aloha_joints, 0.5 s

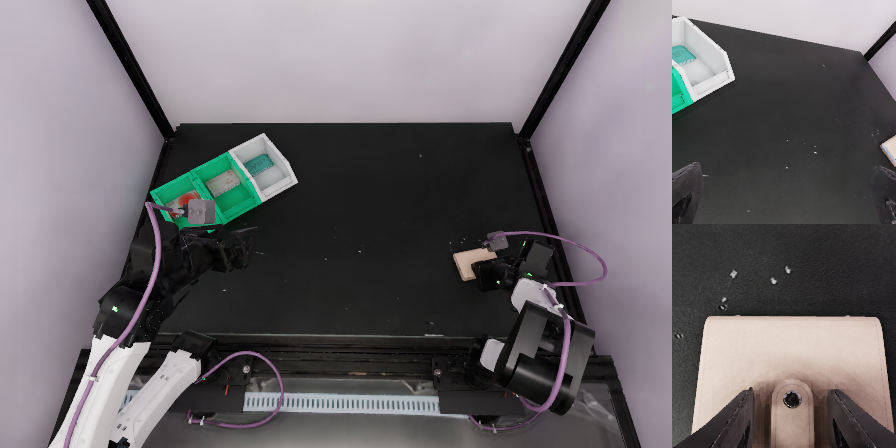R joints -25 69 20 -9 -24 -32, 258 -354 32, 61 16 -77, 24 -97 0, 37. L joints -17 32 50 -44 11 -20, 205 206 290, 78 -45 -43, -29 -88 38, 89. Camera -171 -12 956, 51 3 -86, 2 -100 -2
[-0.297, 0.559, 0.866, -0.763, 0.192, -0.344, 1.00, -0.443, 1.209, 0.354, -0.156, -0.424, -0.563, 0.41]

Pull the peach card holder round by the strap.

[-0.297, 0.559, 0.866, -0.763, 0.192, -0.344, 1.00, -0.438, 1.227, 0.339, -0.119, -0.410, -0.546, 0.40]
